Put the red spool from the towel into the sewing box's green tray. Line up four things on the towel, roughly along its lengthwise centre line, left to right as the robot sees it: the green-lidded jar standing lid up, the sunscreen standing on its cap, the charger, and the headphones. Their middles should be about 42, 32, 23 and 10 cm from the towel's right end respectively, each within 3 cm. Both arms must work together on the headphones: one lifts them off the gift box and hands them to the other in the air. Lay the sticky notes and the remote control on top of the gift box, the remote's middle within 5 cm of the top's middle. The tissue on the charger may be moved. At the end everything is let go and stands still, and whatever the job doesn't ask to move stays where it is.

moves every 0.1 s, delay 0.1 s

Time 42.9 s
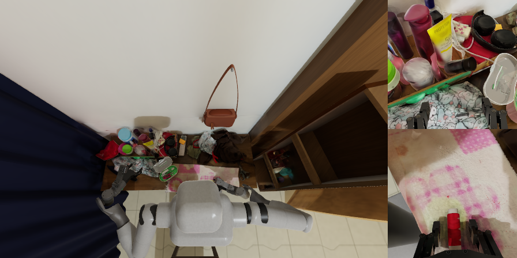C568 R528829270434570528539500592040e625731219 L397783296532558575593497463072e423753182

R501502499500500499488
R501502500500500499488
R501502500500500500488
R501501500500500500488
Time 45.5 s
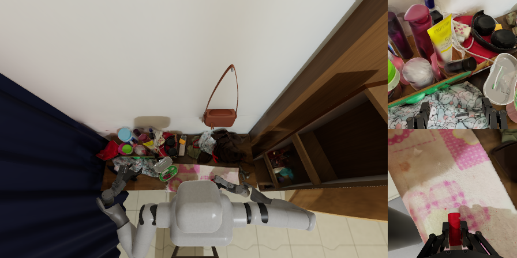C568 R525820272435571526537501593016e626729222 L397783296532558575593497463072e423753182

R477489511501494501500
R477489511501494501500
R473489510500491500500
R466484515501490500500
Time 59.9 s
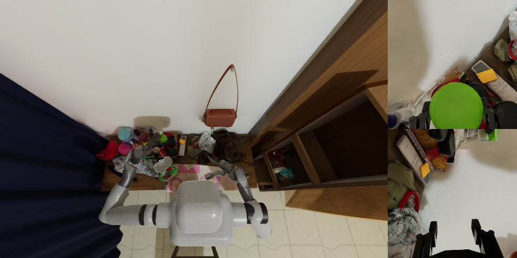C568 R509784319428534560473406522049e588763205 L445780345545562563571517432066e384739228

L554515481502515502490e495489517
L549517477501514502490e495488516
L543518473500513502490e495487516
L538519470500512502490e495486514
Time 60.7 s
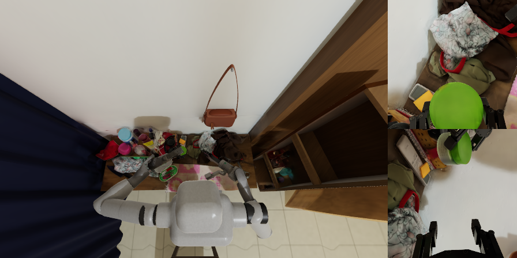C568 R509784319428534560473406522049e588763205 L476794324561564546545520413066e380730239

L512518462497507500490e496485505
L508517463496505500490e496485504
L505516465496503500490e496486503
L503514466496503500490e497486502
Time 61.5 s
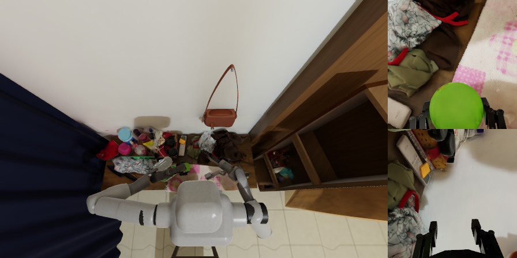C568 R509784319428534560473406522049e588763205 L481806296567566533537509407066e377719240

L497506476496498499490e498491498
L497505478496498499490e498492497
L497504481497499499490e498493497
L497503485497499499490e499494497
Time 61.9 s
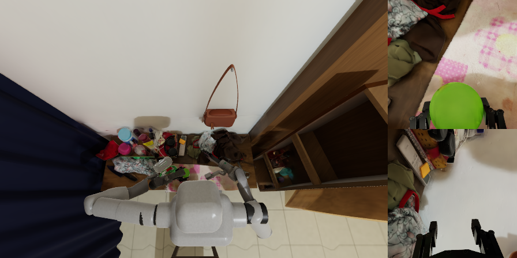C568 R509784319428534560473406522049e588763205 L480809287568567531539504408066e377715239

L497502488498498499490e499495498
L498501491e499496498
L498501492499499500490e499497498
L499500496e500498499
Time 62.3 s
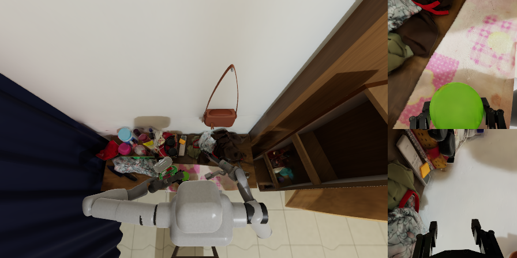C568 R509784319428534560473406522049e588763205 L479809282568567531541501409066e376714238

Le500499500
hold
hold
hold
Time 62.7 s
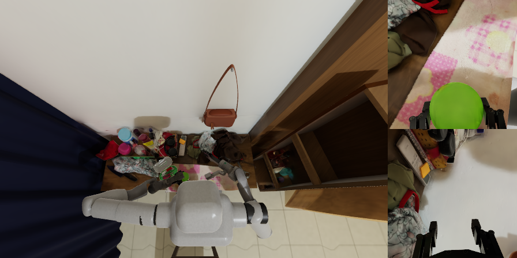C568 R509784319428534560473406522049e588763205 L479809281568567531541500409066e376714238

hold
L500506500
L500512500
L500516499
L500511498
L500511498
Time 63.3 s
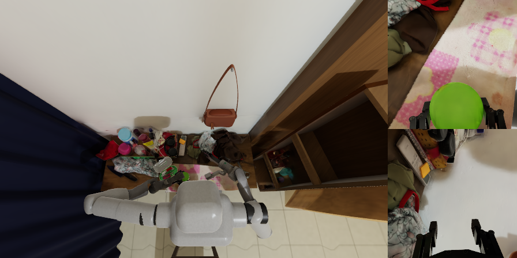C568 R509784319428534560473406522049e588763205 L479813281568567531541501409066e377716240

L500514499
L499517498
L499512498
L500512498
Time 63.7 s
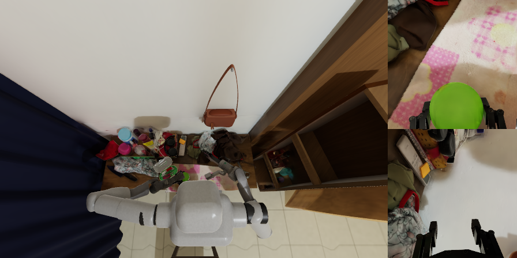C568 R509784319428534560473406522049e588763205 L479818282568567531541501409066e378718242

L500514499
L500515498
L500513498
L500510498
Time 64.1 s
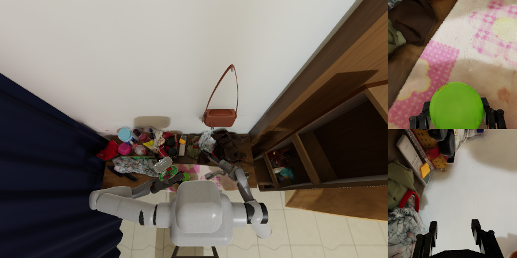C568 R509784319428534560473406522049e588763205 L479823282568567531541501409066e379721244

L500506498499500500514
L500503498499500500507
L500502499499500500506
L500502499
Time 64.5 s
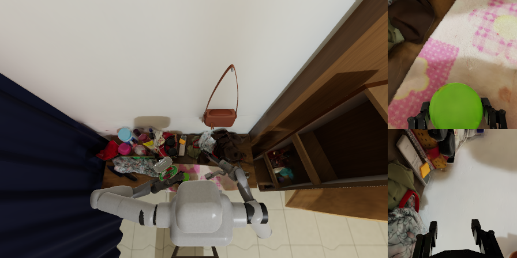C568 R509784319428534560473406522049e588763205 L479824282568567531542500409071e379722245

L499502499
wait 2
L500491500
L500481500
L500471504
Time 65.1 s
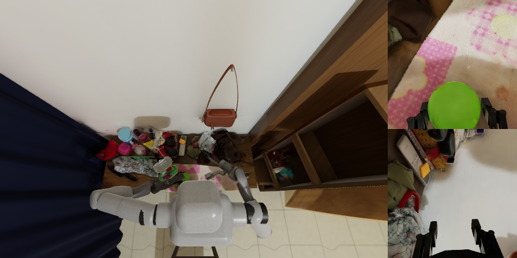C568 R509784319428534560473406522049e588763205 L479821281567567530541499409072e378720243

L500467508
L501462514501500499491
L501460518502500499491
L500462520502500500489
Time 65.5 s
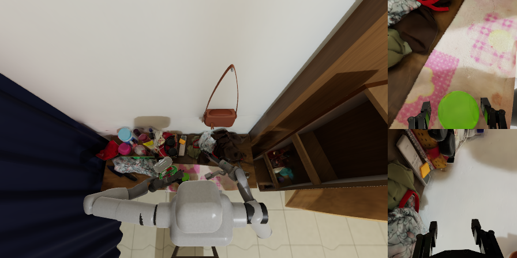C568 R509784319428534560473406522049e588763205 L479808284568567530541499409065e376713239

L500466517501500500494
L501480511
L500492506
L500499501
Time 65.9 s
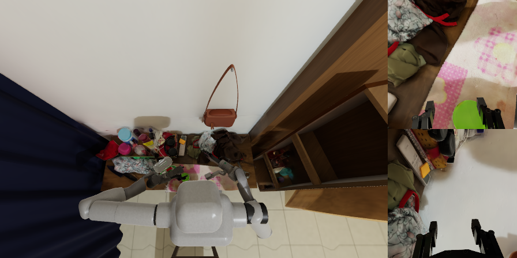C568 R509784319428534560473406522049e588763205 L479800288568567530541499409060e376710236

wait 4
L500499503500499500500e500500500
L500498509501496499500e500501502
L499497518501493499500e501503505
L499496525500490498500e501505508
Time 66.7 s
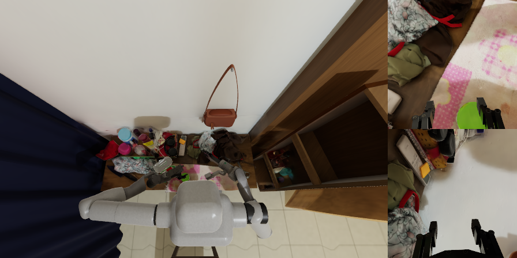C568 R509784319428534560473406522049e588763205 L478799292567566534546499411060e376710237

L497495534500487498500e502506511
L495495540501485497500e503507513
L492495545501483498500e503507515
L488496547499480498500e504508516
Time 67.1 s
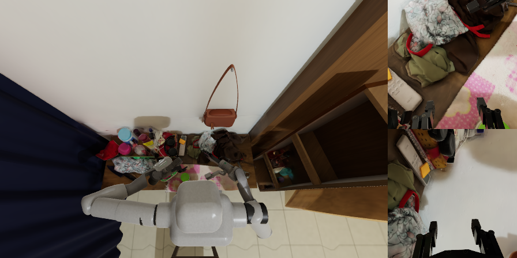C568 R509784319428534560473406522049e588763205 L476797307559564548565497424060e377712241

L486495548498479498500e505508518
L483496547498478499500e506507519
L481497544497477500500e507507521
L480499539495477500500e507506521
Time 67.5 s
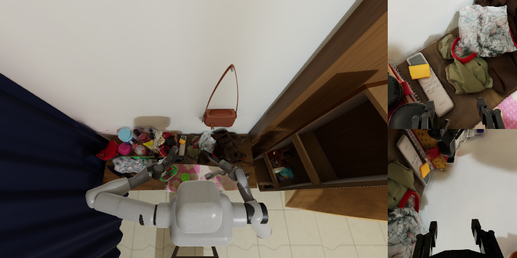C568 R509784319428534560473406522049e588763205 L468797325542566562586493450060e379715249

L480500534494478500500e508505522
L480501528493478501500e509504522
L481502521491479502500e510504522
L484502515490481502500e510503521
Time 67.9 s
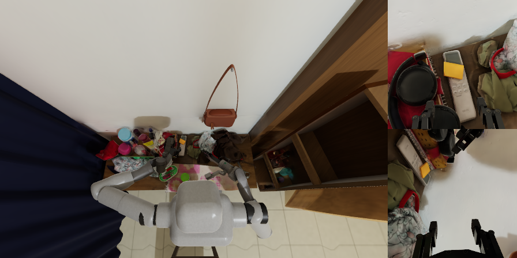C568 R509784319428534560473406522049e588763205 L459798335522574564597490478060e381717256

L486502509490483503500e510502520
L488502503489485503500e510501519
L491500499489486503500e510500518
L493499497490488503500e510500516
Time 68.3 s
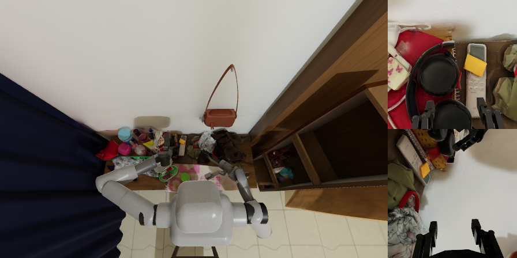C568 R509784319428534560473406522049e588763205 L453800336504585553600493505060e385718264

L497498494490491503500e509500514
L498498493491492502500e508499512
L499497495493494502500e506499510
L499497496495496502500e505499507
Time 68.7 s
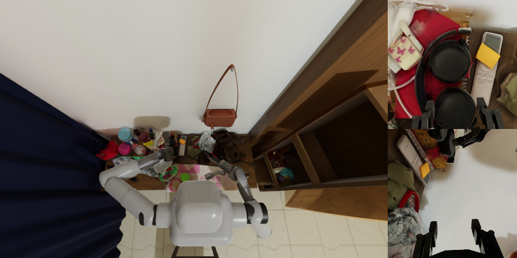C568 R509784319428534560473406522049e588763205 L451800332493592539598499520060e388717269

L501498498498498501500e503499504
Le501500501
hold
hold
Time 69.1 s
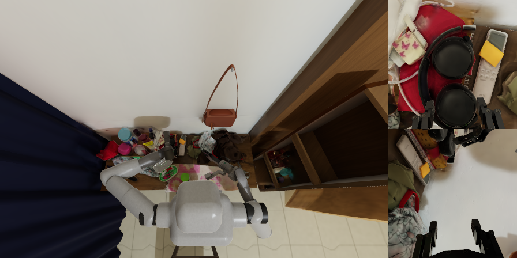C568 R509784319428534560473406522049e588763205 L451799332492592537598500522060e389717271

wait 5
L499504504
L497508508
L497512508
L497514506
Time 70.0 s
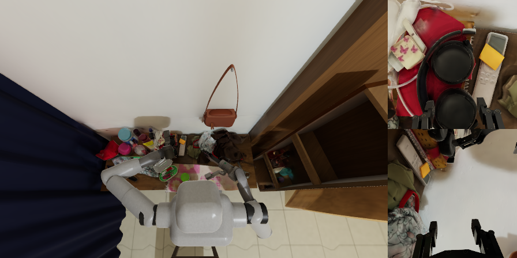C568 R509784319428534560473406522049e588763205 L451801334492592538598500522060e390718271

L498515505
L498515505
L499515504
L499514503
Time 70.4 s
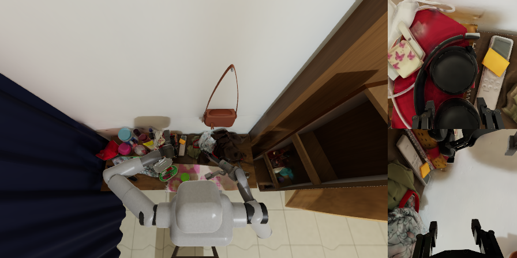C568 R509784319428534560473406522049e588763205 L450806336492592538598500522060e391720272

L499510502
L499507501
L499507502
L499505501499501500492
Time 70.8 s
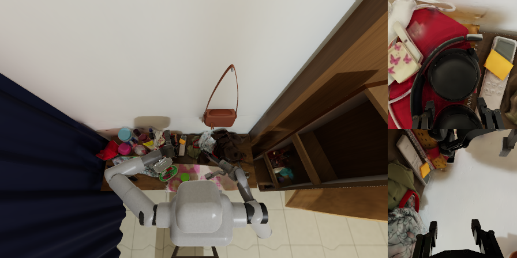C568 R509784319428534560473406522049e588763205 L450810338492592537598500522060e392721273

L499503500499501500492
L500501499500500500484
L500500499500500500484
L500501499500500500484
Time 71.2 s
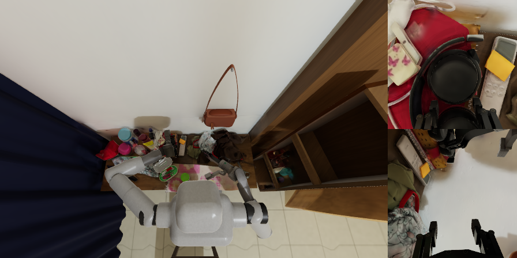C568 R509784319428534560473406522049e588763205 L450810338492593537598500521042e392721273

L499501499500500500484
L499501499500500500484
L500500500500500500492
L500500500500500500492
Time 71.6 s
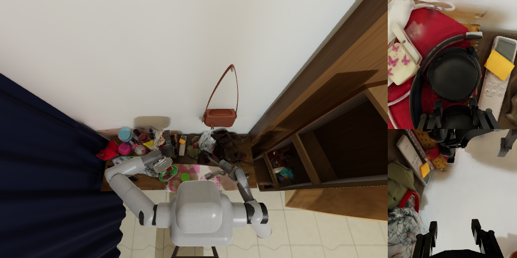C568 R509784319428534560473406522049e588763205 L450810338492593537598500521038e392721273

L500492500500500500492
L500484500
L500474502
L500468505
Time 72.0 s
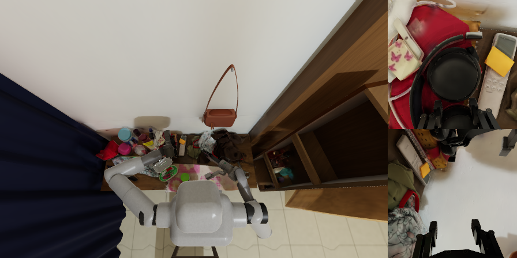C568 R509784319428534560473406522049e588763205 L450808336492593536598501521038e392720273

L501478505
L501489504
L500496502
L500497503
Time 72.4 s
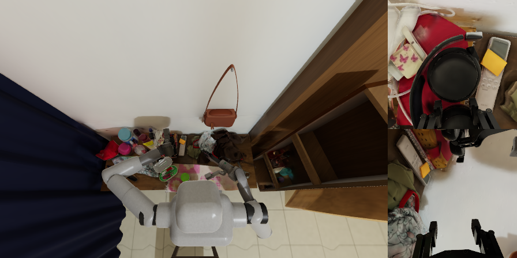C568 R509784319428534560473406522049e588763205 L450802337492593536598500521038e391718272

L500497503
L500497503
L501497503
L500498502
hold
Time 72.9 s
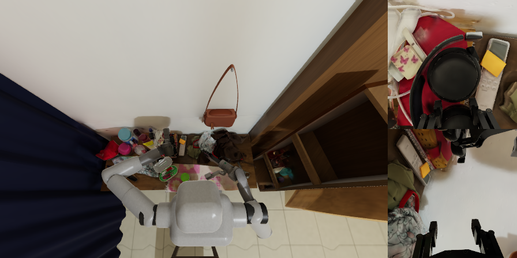C568 R509784319428534560473406522049e588763205 L450801337492593537598500521038e391717272

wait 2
L503500501500501499490e500499501
L511498505501505498490e501497503
L520497508503510496490e502494505
L530495510504515494490e503490507
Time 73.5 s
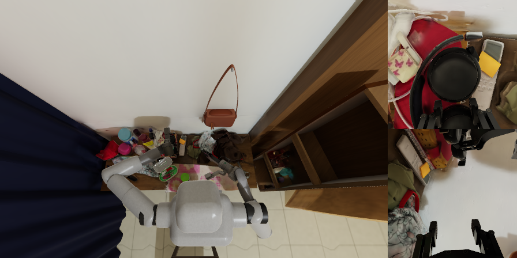C568 R509784319428534560473406522049e588763205 L453800339496592538599497516038e391716273

L537494509504518493490e504487508
L541492506503521492490e506484510
L542492499502523492490e505482509
L539492493501524492490e506480509
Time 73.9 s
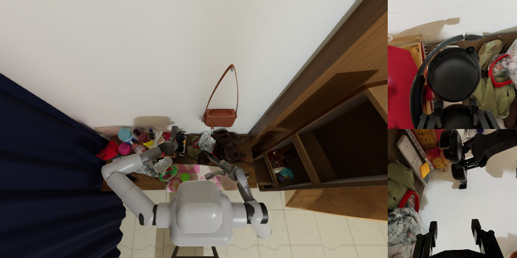C568 R509784319428534560473406522049e588763205 L469797342518589541598485488038e393711276

L536493485499524493490e506479508
L528493480497523495490e506478508
L522494476495521495490e506479506
L515495476494519496490e506480505
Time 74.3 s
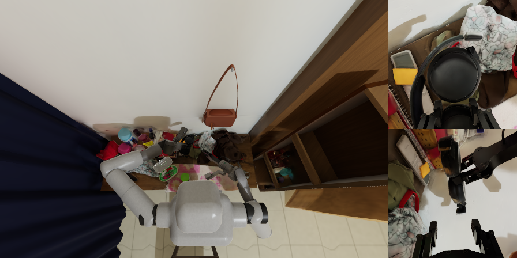C568 R509784319428534560473406522049e588763205 L483794335540587528586474457038e395703279

L508496476494516498490e505482504
L504496479495512499490e504484503
L501497484496509499490e503488501
L500498490497505500490e502492501
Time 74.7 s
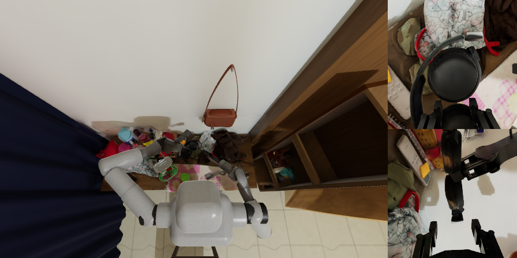C568 R509784319428534560473406522049e588763205 L487792326548587512574467442038e397697280

L499500496e501497501
hold
hold
hold
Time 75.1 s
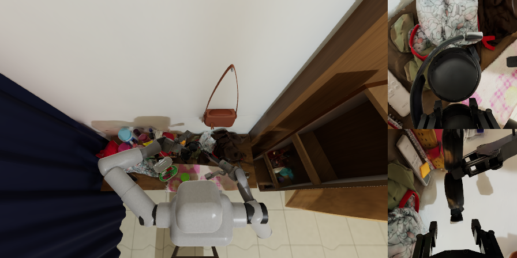C568 R509784319428534560473406522049e588763206 L487792324548587509573466440038e397695281

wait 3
R495501504500500500513
R490502508500500500513
R486502512500500501518
R485503513500500501511
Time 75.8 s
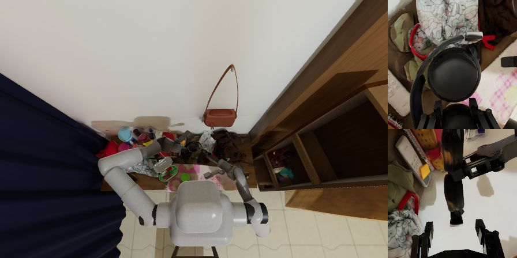C568 R506785321428534560474406522065e586765208 L487792324548587509573466440038e397695281

R484505514500500500507
R483506514
R484505514
R486504512
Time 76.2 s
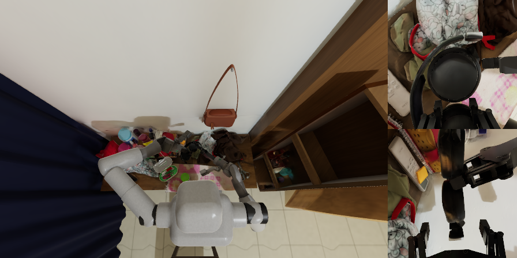C568 R500788326428535560473406522071e582768214 L487792324548587509573466440038e397695281

R489504510
R493502506
R494501505
R494501505
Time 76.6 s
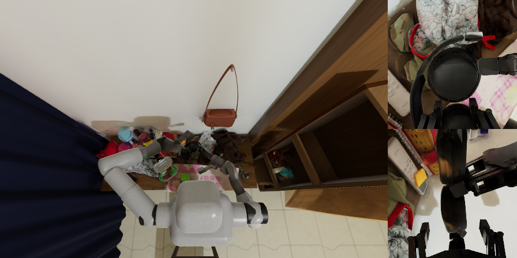C568 R497789329428535560473406522071e580770217 L487792324548587509573466440038e397695281

R494502506
R494502506
R494501505
R494501505
